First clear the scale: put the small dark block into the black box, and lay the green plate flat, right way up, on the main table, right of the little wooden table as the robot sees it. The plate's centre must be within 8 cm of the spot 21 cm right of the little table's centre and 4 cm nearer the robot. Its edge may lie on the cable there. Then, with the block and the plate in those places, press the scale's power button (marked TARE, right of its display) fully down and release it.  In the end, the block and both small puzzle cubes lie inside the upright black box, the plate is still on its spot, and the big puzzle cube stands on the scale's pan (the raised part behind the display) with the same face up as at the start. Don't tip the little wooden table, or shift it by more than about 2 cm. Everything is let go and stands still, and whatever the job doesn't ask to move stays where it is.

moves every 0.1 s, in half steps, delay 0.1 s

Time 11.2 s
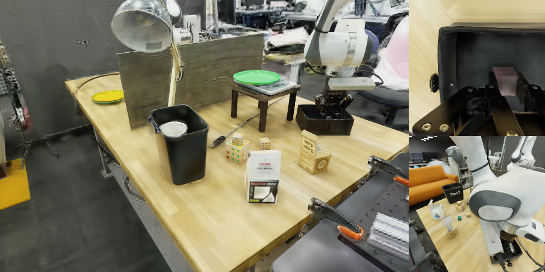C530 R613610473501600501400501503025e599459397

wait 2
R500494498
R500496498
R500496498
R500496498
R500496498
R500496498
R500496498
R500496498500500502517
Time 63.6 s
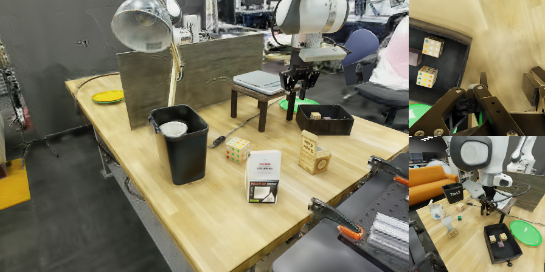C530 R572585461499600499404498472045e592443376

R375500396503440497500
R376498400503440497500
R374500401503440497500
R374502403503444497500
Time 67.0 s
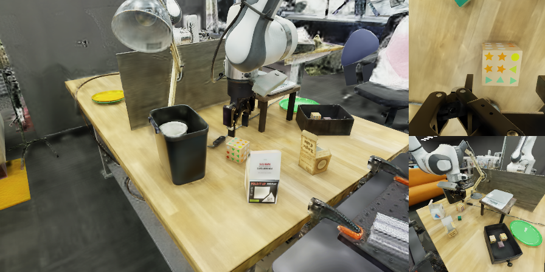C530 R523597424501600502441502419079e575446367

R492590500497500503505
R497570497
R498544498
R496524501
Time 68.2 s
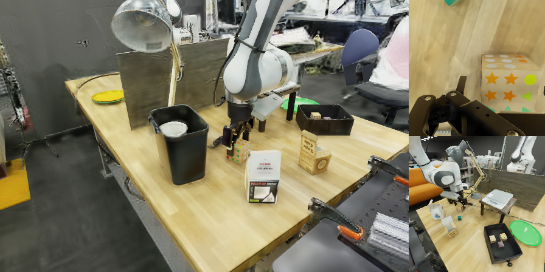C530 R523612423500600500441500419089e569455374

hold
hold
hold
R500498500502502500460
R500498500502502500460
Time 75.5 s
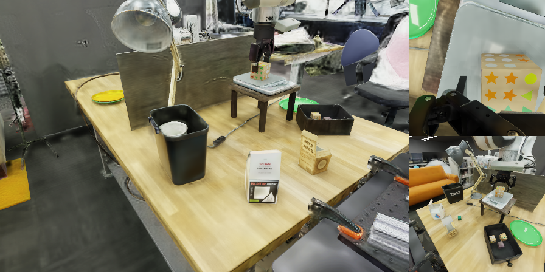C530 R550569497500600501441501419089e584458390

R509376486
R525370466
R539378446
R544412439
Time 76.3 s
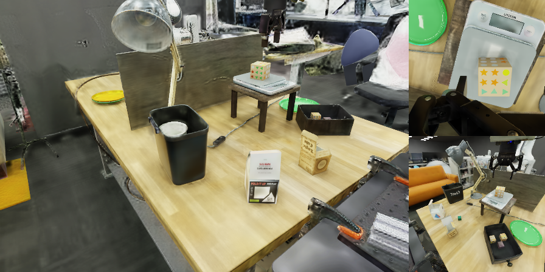C530 R556546490500600500440500420089e590446380

R506496482
R506494489
R503492493
R502492498
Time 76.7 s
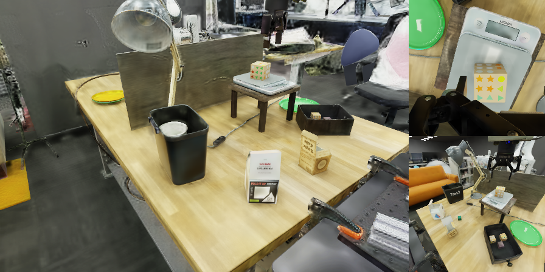C530 R557546488501600499441500420089e591445379

R500496500
hold
hold
R497502503
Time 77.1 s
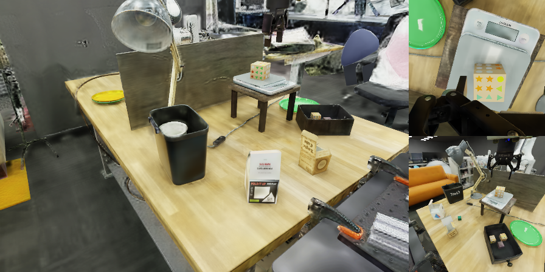C530 R557545487500600501441501419089e592444378

R497502503
R497502503
hold
hold
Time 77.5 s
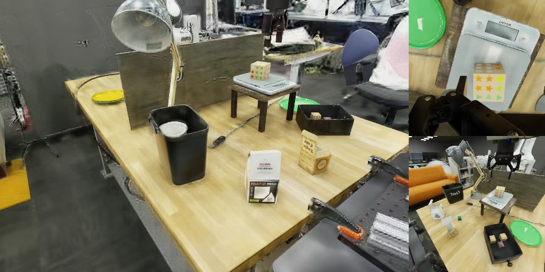C530 R557545487500600501441501419089e592444378

hold
hold
hold
hold
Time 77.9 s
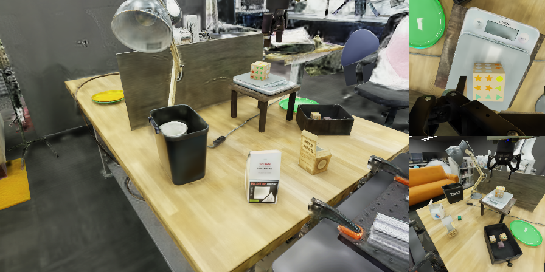C530 R557545487500600501441501419089e592444378

hold
hold
hold
hold
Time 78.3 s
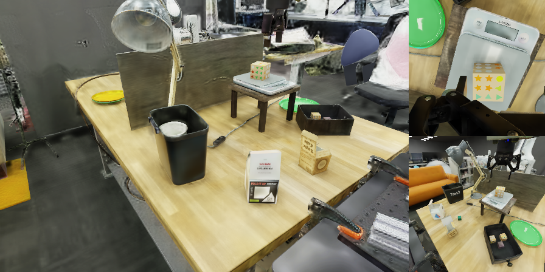C530 R557545487500600501441501419089e592444378

hold
hold
R501500504
R501498504
done
